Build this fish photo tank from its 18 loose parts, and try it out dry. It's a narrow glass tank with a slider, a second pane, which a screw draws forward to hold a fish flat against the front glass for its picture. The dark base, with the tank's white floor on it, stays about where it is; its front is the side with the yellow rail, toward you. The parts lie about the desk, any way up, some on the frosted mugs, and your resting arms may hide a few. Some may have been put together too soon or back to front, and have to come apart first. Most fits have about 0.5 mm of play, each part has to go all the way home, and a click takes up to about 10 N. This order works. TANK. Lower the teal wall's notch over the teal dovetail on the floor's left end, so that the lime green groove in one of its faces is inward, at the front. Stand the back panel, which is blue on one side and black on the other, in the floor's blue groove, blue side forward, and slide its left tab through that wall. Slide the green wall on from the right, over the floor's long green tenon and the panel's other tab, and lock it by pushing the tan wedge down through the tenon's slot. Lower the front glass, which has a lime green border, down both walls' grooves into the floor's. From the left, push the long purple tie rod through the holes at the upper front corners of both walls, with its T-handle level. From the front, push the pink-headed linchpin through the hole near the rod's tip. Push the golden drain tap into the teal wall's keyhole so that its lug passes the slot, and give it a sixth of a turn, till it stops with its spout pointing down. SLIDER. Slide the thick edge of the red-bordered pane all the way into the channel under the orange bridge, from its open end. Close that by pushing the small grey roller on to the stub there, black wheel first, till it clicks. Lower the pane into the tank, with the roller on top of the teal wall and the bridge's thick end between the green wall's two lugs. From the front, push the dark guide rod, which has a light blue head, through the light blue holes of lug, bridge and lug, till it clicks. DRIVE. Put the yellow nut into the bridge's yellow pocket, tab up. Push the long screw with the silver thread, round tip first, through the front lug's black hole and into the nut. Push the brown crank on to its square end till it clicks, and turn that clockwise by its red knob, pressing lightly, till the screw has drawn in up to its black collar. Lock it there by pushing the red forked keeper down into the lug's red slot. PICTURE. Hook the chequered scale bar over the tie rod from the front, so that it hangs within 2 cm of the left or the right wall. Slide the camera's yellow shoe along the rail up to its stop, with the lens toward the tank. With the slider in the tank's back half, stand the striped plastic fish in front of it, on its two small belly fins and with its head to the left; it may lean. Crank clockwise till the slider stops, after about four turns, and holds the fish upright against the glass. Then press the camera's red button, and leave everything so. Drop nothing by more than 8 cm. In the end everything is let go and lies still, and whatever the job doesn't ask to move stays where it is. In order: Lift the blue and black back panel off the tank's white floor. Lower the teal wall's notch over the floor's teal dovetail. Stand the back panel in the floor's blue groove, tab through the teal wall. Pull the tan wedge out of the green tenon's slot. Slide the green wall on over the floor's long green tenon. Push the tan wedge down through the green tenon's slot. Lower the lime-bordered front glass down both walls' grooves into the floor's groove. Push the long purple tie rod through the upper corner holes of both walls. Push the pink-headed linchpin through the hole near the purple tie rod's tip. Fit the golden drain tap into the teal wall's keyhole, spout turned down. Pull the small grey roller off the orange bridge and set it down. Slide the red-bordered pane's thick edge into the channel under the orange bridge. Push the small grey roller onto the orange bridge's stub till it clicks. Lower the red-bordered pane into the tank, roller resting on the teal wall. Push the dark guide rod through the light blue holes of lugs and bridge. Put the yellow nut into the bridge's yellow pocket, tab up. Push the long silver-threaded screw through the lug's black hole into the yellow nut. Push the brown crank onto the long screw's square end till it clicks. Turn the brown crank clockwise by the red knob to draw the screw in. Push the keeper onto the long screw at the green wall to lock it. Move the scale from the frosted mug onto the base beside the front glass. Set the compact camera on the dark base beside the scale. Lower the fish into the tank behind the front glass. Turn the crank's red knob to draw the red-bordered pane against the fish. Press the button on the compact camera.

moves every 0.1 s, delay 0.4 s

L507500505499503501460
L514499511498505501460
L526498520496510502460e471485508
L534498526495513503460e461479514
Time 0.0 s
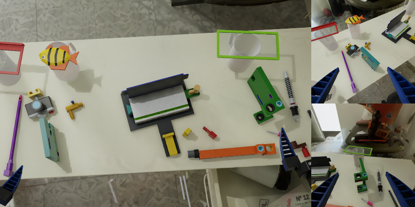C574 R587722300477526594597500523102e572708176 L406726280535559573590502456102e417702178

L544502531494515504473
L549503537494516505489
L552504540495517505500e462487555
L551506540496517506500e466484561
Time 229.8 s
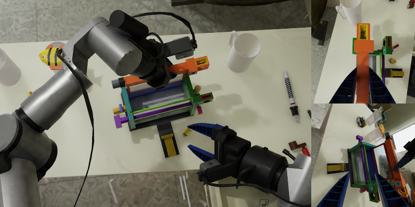C574 R520733296428553545494431572054e624675227 L510732339549586514528500404022e434676279

L501524499
L501519499
L501513499
L500508500
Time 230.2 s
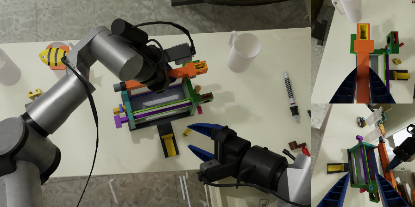C574 R520733296428553545494431572054e624675227 L510742339549586514528500404022e436680278

L500505500
L500504499
L501504499
L500504499
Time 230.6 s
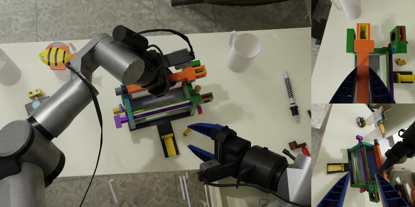C574 R520733296428553545494431572054e624675227 L510748339549586514528500404022e437683277

L501503500
L500502500
hold
hold
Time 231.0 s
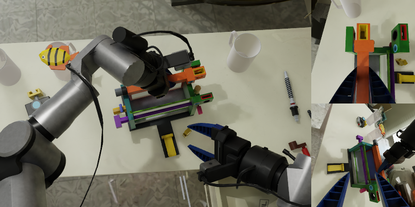C574 R520733296428553545494431572054e624675227 L510750338549586514528500404022e437683277

hold
R508503500498502501485
R515507500496504502485
R530514502493507502492
R538517502491509503500
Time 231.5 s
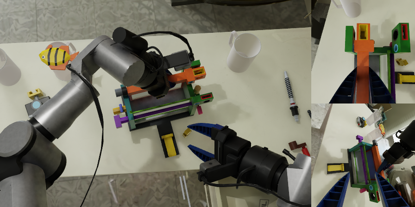C574 R520733296428553545494431572054e624674227 L510750338549586514528500404022e438683277

R550523502490513503500
R556527501488515504500
R561528501487516504500
R562528501488517503500
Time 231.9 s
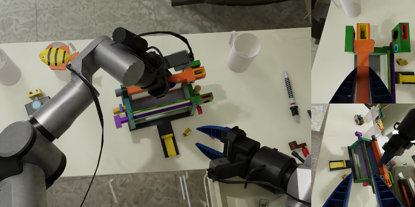C574 R525734296428552546501435576041e625671225 L510750338549586514528500404022e438683277

R561526500488517503500
R561526498488517504500
R561525498489517503500
R561524498489518503500
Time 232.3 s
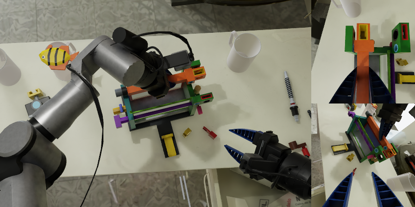C574 R549744296435555553525450583041e628659221 L510750338549586514528500404022e438683277

R561523497490518504500
R561523497490518504500
R561523496490518504500
R560521496490518504500
